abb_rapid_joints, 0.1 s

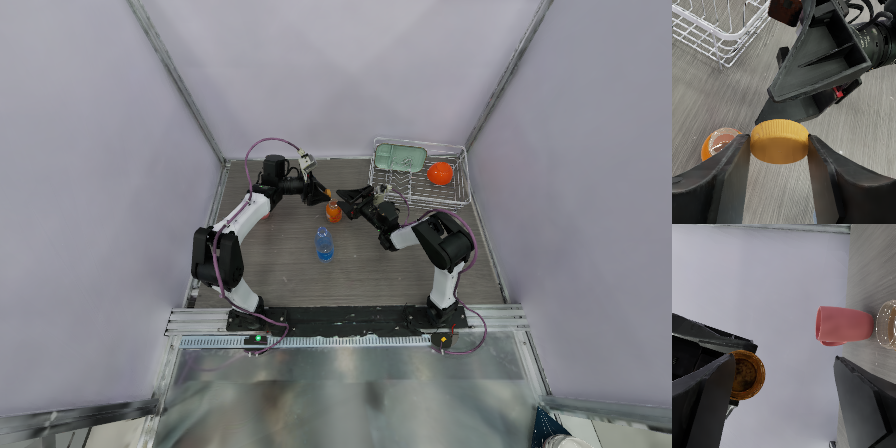R joints 32 109 43 69 -8 88, 389 7 185, 76 65 5, 6 0 -100, 68. L joints -15 96 72 -6 57 13, 375 61 232, 23 -93 -27, -93 -30 22, 39. Camera -169 17 958, 50 1 -87, -1 -100 -2
T_ROB_R: MoveAbsJ [31.6,109.0,42.5,69.1,-8.5,87.8], vmax, fine, tool0;
T_ROB_R: g_MoveTo 68.4;
T_ROB_L: MoveAbsJ [-15.2,95.8,71.9,-6.3,57.1,12.6], vmax, fine, tool0;
T_ROB_L: g_MoveTo 38.9;

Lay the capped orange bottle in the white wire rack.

T_ROB_R: MoveAbsJ [30.5,107.9,42.0,71.3,-11.6,73.5], vmax, fine, tool0;
T_ROB_R: g_MoveTo 76.3;
T_ROB_L: MoveAbsJ [-14.4,95.5,74.8,-13.2,50.6,0.2], vmax, fine, tool0;
T_ROB_L: g_MoveTo 28.7;
